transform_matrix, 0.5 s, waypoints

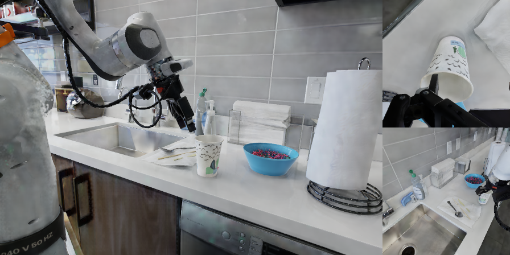R 423 97 137, 34 -23 -91, 33 94 -12, 88. Camera 6 -419 294, 62 75 -22, 77 -63 3
matrix: -0.881 0.334 0.336 0.423 0.265 0.936 -0.233 0.097 -0.392 -0.116 -0.913 0.137; gripper: 0.088

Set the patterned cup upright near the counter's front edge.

matrix: -0.604 0.594 0.532 0.415 0.367 0.799 -0.476 0.099 -0.708 -0.092 -0.700 0.111
